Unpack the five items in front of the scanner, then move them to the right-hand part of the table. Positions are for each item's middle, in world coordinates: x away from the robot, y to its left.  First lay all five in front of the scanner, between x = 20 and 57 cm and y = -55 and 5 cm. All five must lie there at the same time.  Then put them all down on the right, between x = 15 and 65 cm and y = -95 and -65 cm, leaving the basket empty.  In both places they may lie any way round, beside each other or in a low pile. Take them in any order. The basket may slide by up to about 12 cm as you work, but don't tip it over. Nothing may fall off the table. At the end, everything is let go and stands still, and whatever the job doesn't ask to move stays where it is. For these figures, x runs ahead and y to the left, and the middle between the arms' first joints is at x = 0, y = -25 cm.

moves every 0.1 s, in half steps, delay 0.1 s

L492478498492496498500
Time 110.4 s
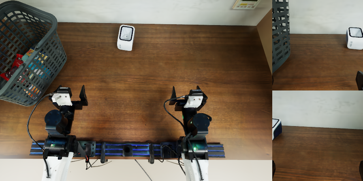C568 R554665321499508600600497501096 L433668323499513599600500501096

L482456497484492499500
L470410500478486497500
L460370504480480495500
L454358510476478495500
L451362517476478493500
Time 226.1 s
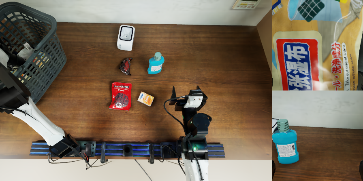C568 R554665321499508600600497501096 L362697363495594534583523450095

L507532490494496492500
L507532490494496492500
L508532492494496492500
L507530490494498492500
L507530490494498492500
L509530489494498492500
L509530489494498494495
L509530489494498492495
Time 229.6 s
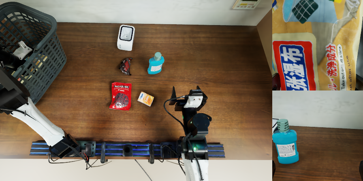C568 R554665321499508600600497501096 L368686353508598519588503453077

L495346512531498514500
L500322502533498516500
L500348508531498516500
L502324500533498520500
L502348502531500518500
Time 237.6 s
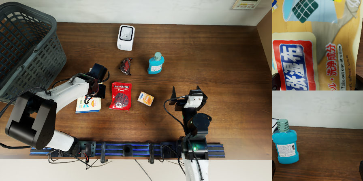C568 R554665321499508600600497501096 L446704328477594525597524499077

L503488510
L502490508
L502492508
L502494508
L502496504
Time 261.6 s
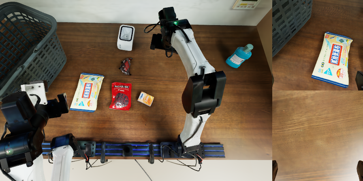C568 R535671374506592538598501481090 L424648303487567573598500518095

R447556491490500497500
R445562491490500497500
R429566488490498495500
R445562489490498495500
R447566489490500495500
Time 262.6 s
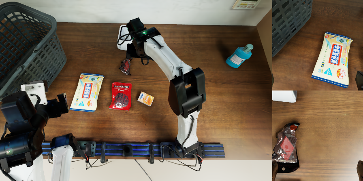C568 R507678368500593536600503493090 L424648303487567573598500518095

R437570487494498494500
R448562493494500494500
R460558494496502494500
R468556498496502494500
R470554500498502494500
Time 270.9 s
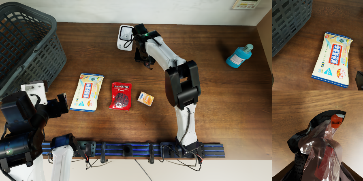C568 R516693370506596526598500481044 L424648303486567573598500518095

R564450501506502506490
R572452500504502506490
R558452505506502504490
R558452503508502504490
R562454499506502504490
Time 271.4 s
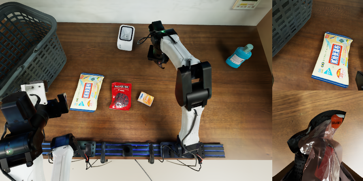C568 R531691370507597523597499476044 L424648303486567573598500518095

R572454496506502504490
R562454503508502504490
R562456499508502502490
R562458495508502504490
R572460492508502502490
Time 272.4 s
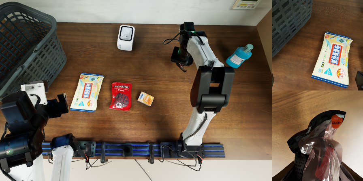C568 R560690365508598518594498467043 L424648303486567573598500518095

R558460499512502501490
R562464497512502499490
R574464492512504499490
R560462497512502499490
R560462495512502499490
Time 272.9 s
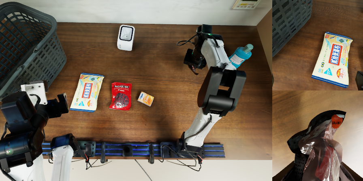C568 R576691361509598517592498462043 L424648303486567573598500518095

R564464495512502499490
R576464490512502499490
R562464495514502497490
R560466493514500497490
R561466489514502497490
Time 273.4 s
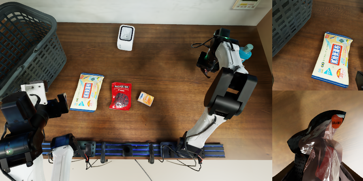C568 R591691357510598517590498457043 L424648303486567573598500518095

R571466486514502497490
R560464491512502497490
R559464489512502497490
R563466489514502497490
R575470486514502495490
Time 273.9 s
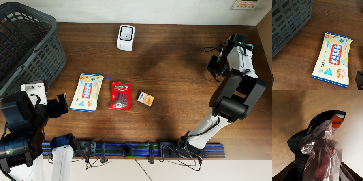C568 R603692352511598517588498453043 L424648303486567573598500518095

R562470491514502495490
R557474489512500495490
R561480489512500495490
R575484484512502495490
R561486487510502495490
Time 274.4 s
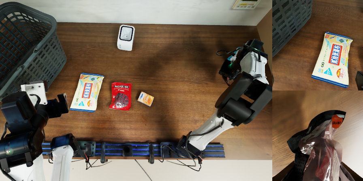C568 R617691346514597520586498449043 L424648303486567573598500518095

R562492491510502497490
R566498495510502497490
R580504492510502497490
R568496498510502495490
R573492508514502493490
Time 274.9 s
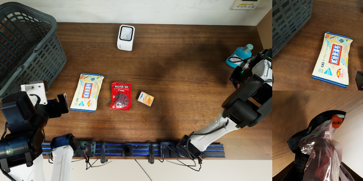C568 R632695338515597519583498444043 L424648303486567573598500518095

R577494514516502491490
R585500512516502491490
R572500506512502493490
R555506515512500495490
R541506526512498493490
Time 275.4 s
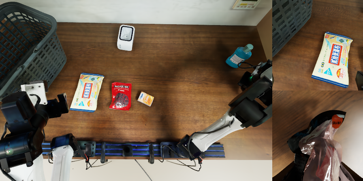C568 R643700336518596521581498441043 L424648303486567573598500518095

R534508528512498495490
R529506524510500495490
R529502520510500495490
R529496520510500495490
R527496519510500497490
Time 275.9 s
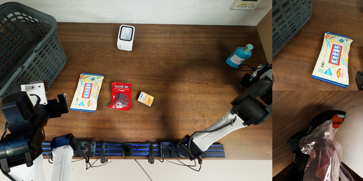C568 R646706337518596523581499441043 L424648303486567573598500518095

R525496519510500497490
R527494521510500495490
R527492523510500495490
R523490521510500495490
R521488521510500495490
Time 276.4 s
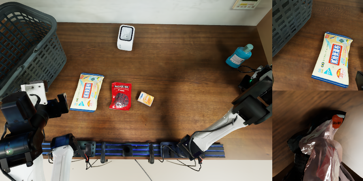C568 R648708337518595523580499440043 L424648303486567573598500518095

R519488519508500498490
R515490517508500498490
R515488517508500498490
R515488517508500498490
R515490517506500498490
R511490511
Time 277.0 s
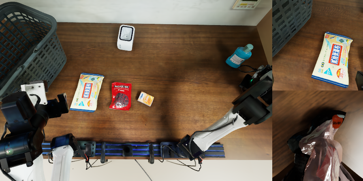C568 R649708338519595525580500440042 L424648303486567573598500518095

R506492508
R502492504
R502494502
R502494502
R502494502
R502494502
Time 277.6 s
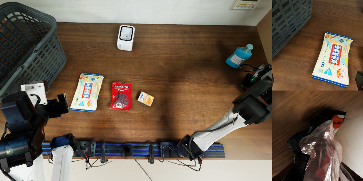C568 R650707339519594527580500440042 L424648303486567573598500518095

R502496500
hold
hold
R500498500500500500540
R500498500500500500540
R500500498500500500540
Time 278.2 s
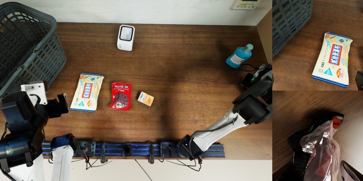C568 R650707339520594527580500440065 L424648303486567573598500518095

R498502498500500500510
hold
R498502498
R498502498
R498502498
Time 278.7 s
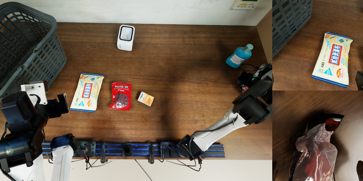C568 R650707339520594527580500440090 L424648303486567573598500518095

R498502498
R496502496
R496502496
R496502496
R496502496
R496502496
R496502496
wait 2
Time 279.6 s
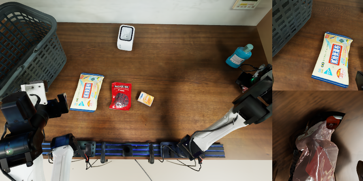C568 R650707339520594527580500440090 L424648303486567573598500518095

R502494502
R502494502
R502494502
R502494502
R502494502
R502496502
R502496502
R502496502
R502496502
R502496502
R502496502
R502496502
R502496502
R502496502
R502496502
R502496502
R496470494500500500487
R489444485500500500487
R475406483500490494493
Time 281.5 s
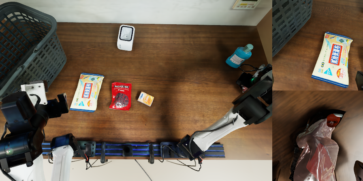C568 R649706338519595526580500440080 L424648303486567573598500518095

R467380486499480488500
R435394491495466488500
R408420497489456491500
R392468502486454495500
R388504506482456501500
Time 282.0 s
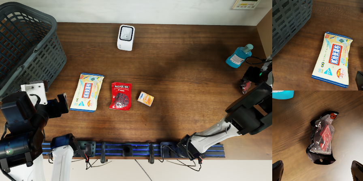C568 R640681336523592531587495452077 L424648303486567573598500518095

R396522502480460503500
R402526499480462503500
R402524497482462503500
R402520497484462501500
R430522496486474501500
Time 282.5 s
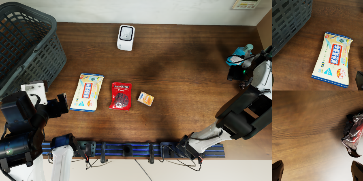C568 R619679339515594530597492478077 L424648303486567573598500518095

R428524494486474503500
R419530490484472503500
R403532489482466503500
R427526492486474503500
R429528488486474503500
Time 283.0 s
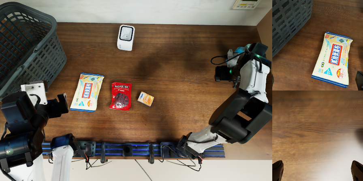C568 R606680339510595529599491493077 L424648303486567573598500518095

R423532486486472503500
R403534485484466503500
R429528488486474503500
R431528484486474503500
R425532480486472501500
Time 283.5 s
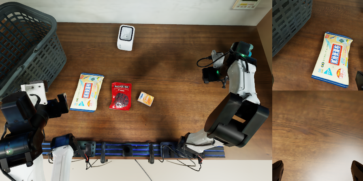C568 R592681340505596527599492510077 L424648303486567573598500518095

R405534479484464503500
R431530482486474501500
R435530479486474501500
R427532476486472501500
R409534475484466501500
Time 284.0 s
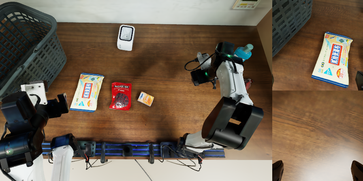C568 R578683339501597525596493527077 L424648303486567573598500518095

R406534471486464501500
R408534469486464501500
R412534467486464501500
R412534467486464501500
R412534465486464501500
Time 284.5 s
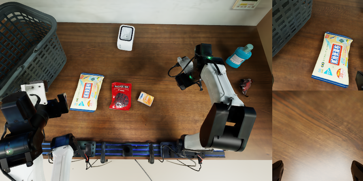C568 R560686336495598521587494548077 L424648303486567573598500518095

R412534465488464501500
R414532462488464501500
R414532462490464501500
R416532462490464501500
R416532458490464501500
